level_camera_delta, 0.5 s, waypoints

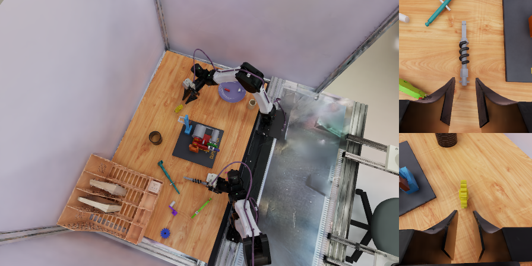R -82 1282 607, -71 31 -63, -67 -1 74, 26. L 49 1286 123, -83 50 25, 28 -1 96, 31. Camera 1349, 0 95 30, 100 0 0

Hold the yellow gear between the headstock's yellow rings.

R480546484473497528501 L500500500500500500500
